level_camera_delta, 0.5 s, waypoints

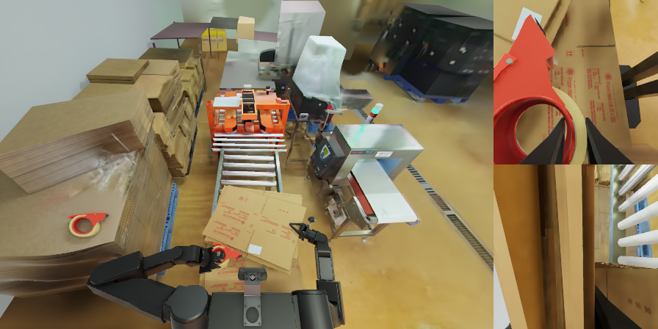R 292 1071 498, -86 10 51, 15 99 6, 29. L -99 1025 277, 61 80 1, 3 -1 -100, 21. Camera 2155, 3 74 67, 100 -3 0

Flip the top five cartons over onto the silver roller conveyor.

R481437546509505492471 L500500500501500499479
